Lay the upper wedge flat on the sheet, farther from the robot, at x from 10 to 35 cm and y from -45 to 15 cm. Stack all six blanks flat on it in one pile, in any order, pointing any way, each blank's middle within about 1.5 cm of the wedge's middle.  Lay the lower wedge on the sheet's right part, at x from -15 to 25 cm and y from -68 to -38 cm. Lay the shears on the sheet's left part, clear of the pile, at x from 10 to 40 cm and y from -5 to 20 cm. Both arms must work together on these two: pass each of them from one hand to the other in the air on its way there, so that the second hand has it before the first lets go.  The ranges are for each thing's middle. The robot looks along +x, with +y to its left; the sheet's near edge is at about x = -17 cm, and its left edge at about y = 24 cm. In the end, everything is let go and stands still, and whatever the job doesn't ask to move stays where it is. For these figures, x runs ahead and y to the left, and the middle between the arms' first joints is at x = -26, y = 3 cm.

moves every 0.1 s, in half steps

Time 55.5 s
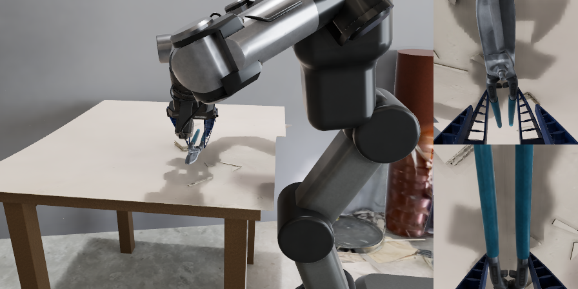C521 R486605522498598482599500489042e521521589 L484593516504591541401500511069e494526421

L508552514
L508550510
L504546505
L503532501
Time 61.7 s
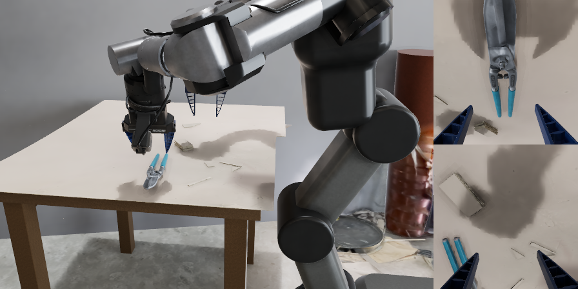C521 R492589546498598482599501489066e535501607 L457596493500594534400499501069e495520414

hold
hold
hold
hold
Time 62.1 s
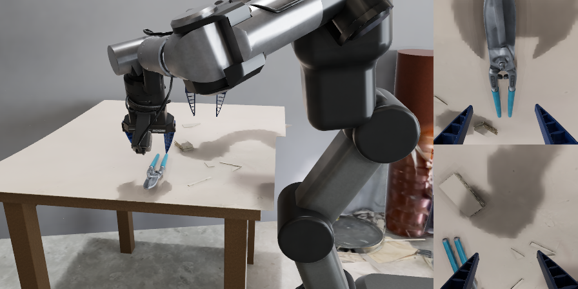C521 R492589546498598482599501489066e535501607 L457596493500594534400499501069e495520414

hold
hold
hold
hold
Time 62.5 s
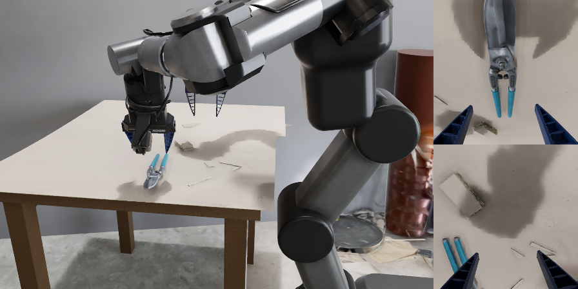C521 R492589546498598482599501489066e535501607 L457596493500594534400499501069e495520414

done
